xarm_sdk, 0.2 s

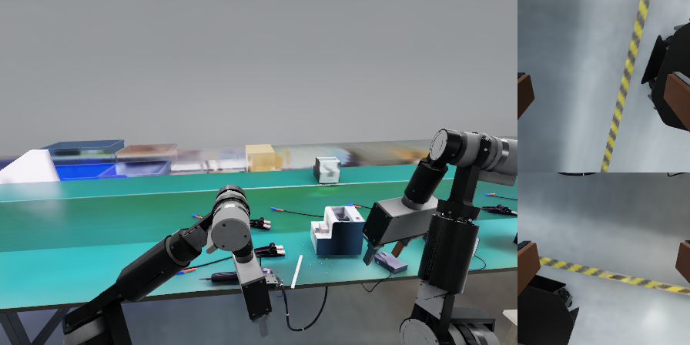R 596 -281 244, 27 8 -96, 30 -95 0, 74. L 528 11 143, 4 -15 -99, -96 -28 0, 74. Base. Camera 117 -1 626, 94 1 -34, 0 -100 -2
right.set_servo_cartesian([595.6, -281.3, 244.0, 179.8, -16.3, 17.8])
right.set_gripper_position(850)
left.set_servo_cartesian([528.4, 10.5, 143.0, 180.0, -8.8, -73.7])
left.set_gripper_position(850)
base.move(0.0, 0.0, 0.0)

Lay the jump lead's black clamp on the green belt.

right.set_servo_cartesian([595.6, -281.3, 244.0, 179.8, -16.3, 17.7])
left.set_servo_cartesian([528.3, 10.6, 142.9, 179.9, -8.8, -73.7])
base.move(9.9, 1.3, -0.1)
